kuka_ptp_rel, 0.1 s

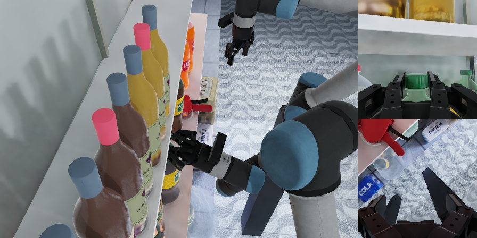R joints -204 -117 117 -89 -91 17, 322 -348 308, -1 -1 -100, -64 -77 2, 85. L joints -232 -58 125 -267 -52 13, 548 111 337, 94 -20 28, -21 -98 0, 30. Camera 447 626 982, 8 -68 -73, -99 -11 0

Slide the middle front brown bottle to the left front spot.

L: GRIP(62.0)
